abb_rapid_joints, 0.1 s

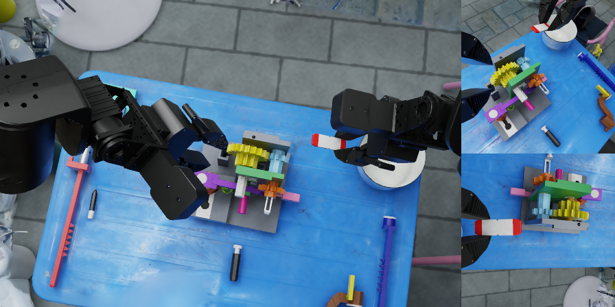R joints -64 -59 93 -110 -30 37 35, 386 -174 149, 5 39 -92, 100 -10 1, 19. L joints -85 49 -113 -118 0 12 -37, 358 33 223, 5 -48 -87, -61 68 -41, 29. Camera 172 0 1089, 21 0 -98, 1 -100 0
T_ROB_R: MoveAbsJ [-63.7,-58.8,93.0,-109.6,-29.7,37.3,34.6], vmax, fine, tool0;
T_ROB_R: g_MoveTo 19.2;
T_ROB_L: MoveAbsJ [-84.7,49.4,-112.7,-118.3,-0.3,11.6,-37.2], vmax, fine, tool0;
T_ROB_L: g_MoveTo 29.4;

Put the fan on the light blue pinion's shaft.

T_ROB_R: MoveAbsJ [-59.5,-63.2,91.1,-111.8,-30.3,20.1,33.8], vmax, fine, tool0;
T_ROB_R: g_MoveTo 0.0;
T_ROB_L: MoveAbsJ [-88.4,54.7,-115.7,-122.0,-13.8,-0.3,-33.9], vmax, fine, tool0;
T_ROB_L: g_MoveTo 29.5;
